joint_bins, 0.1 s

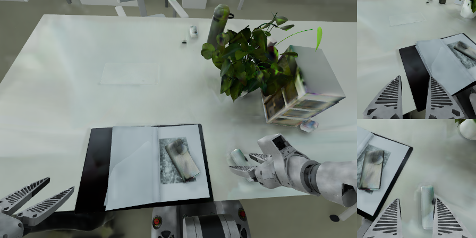R joints 46 -44 -133 -119 139 -25 -40, 496 -93 86, 32 15 -94, 42 -91 0, 85. L joints 120 66 -60 -113 -50 59 -37, 446 485 148, 58 -22 -78, -35 -94 0, 69. Camera 399 174 627, 46 -8 -88, -6 -100 6

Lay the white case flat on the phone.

130 123 125 127 125 126 130 183 128 128 128 128 128 128 128 150
